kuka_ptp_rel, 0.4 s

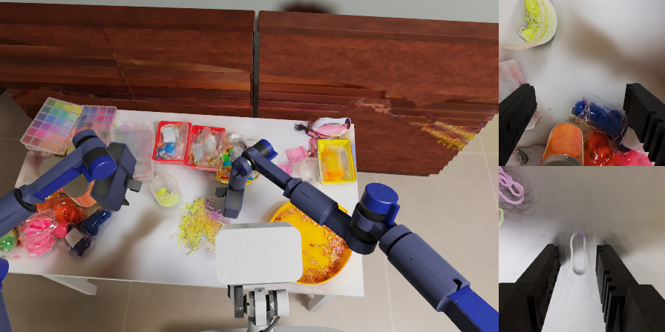R joints 21 115 12 -15 67 67 -40, 546 55 14, 5 15 -99, 98 -18 2, 20. L joints -32 59 -17 -91 -80 98 46, 510 330 202, -1 -4 -100, -98 22 0, 50. Camera 79 13 1216, 44 -1 -90, -4 -100 0

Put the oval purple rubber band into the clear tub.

R: PTP_REL {A1 0.25, A2 1.90, A3 1.16, A4 3.61, A5 -0.36, A6 -0.58, A7 -1.75}
R: GRIP(20.3)
L: GRIP(50.0)
